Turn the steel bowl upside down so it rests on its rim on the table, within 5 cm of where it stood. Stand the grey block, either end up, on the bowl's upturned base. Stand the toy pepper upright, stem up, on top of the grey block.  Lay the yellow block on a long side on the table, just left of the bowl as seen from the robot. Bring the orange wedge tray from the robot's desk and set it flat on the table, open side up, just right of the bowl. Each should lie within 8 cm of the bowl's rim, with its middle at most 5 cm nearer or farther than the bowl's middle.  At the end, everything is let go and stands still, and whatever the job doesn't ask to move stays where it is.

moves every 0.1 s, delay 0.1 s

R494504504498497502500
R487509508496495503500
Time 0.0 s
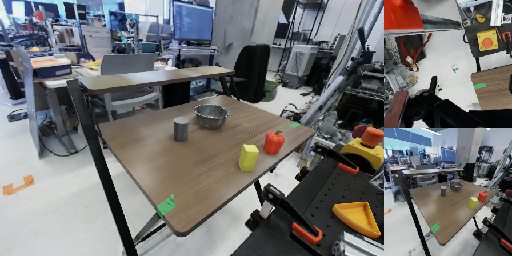C529 R623461350527596506411527465088e639401232

R469521520490487509493
R453530531486481513493
R442538542482476517489
R436542549481474519495
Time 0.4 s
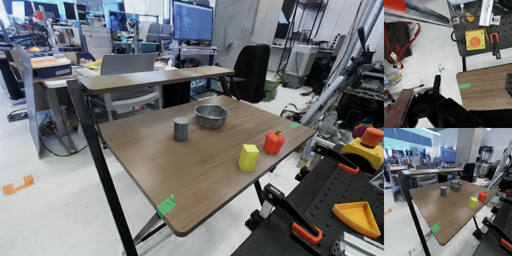C529 R615468353519598501414517452080e638398239

R434545553481473521490
R434546555482472521494
R435547555485472522488
R435548555488472523493
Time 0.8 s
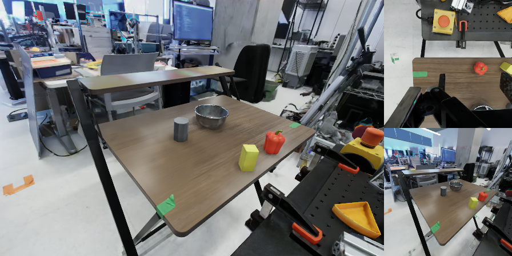C529 R596482364499599484429488430070e631393262

R436550555490473525489
R437551555492474526495
R438552556495475527490
R438553556497476528494
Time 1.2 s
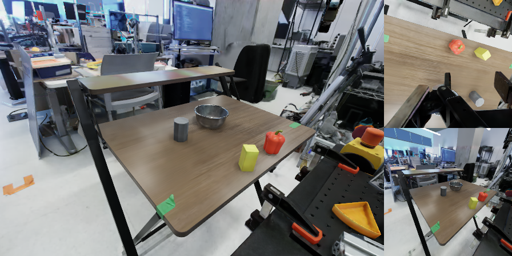C529 R574499378477592469459462417057e616397288

R438554555499477529491
R440554554500478530500
R440554551501478531494
R440555550502479532500
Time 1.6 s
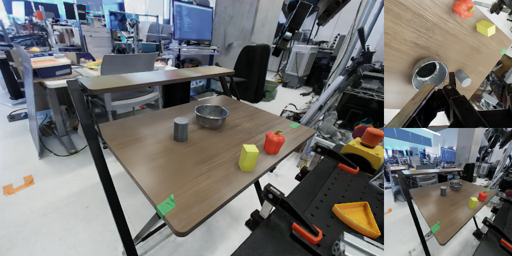C529 R556516391459583462490454412048e604410309

R440555550504481533500
R441556549506483534500
R445553547507486533500
R448549544507488531500
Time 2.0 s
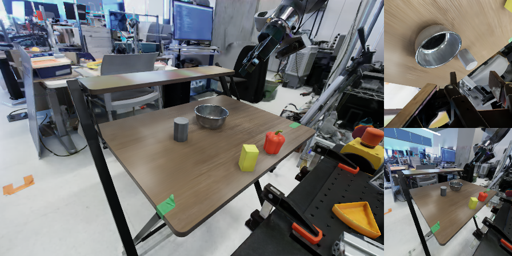C529 R539534402442569458518460410045e600429327

R456540539507490527500
R462531534507491524500
R472520528506494518500
R480510522504495514500
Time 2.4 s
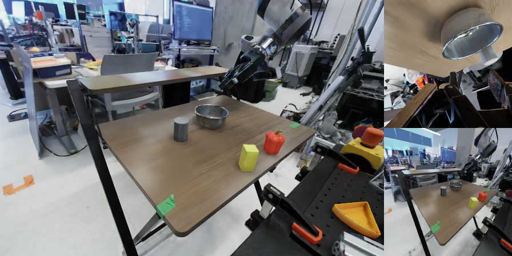C529 R528547410431558456532470410045e600448338

R487502516503497510500
R492496512502498507500
R495493508502498506500
R497492506501498505500
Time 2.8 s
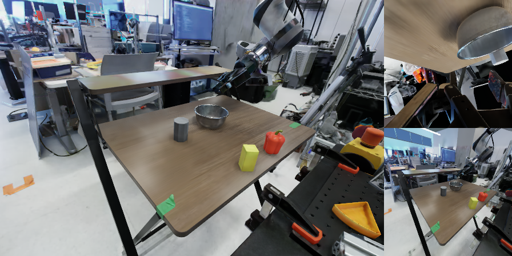C529 R526550413429555456535474410045e601456340

R498493504501499504500
R498494503501499504500
R499496502500499503500
R499498501
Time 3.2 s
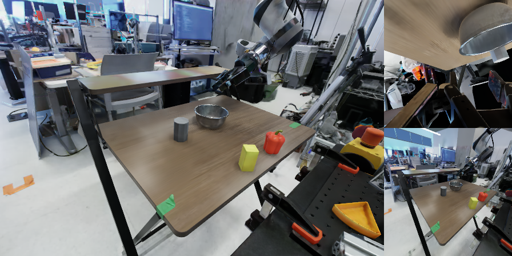C529 R525548414428554456537475410045e601457341

hold
hold
hold
hold
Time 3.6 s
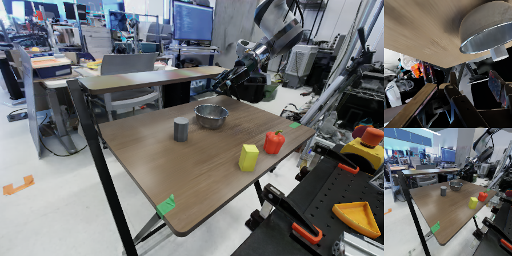C529 R525548415428553455537475411045e602458341

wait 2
R498503498
R495506496
R488515491
R481524487
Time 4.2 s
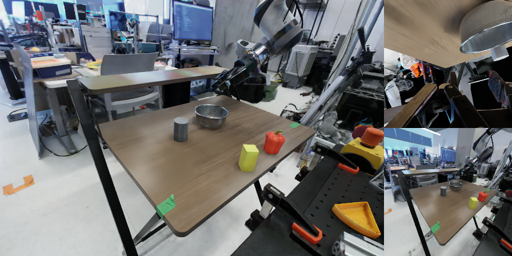C529 R524548414427552455538475411045e601459341

R476532485
R473537485
R476536487
R480532490502502499500
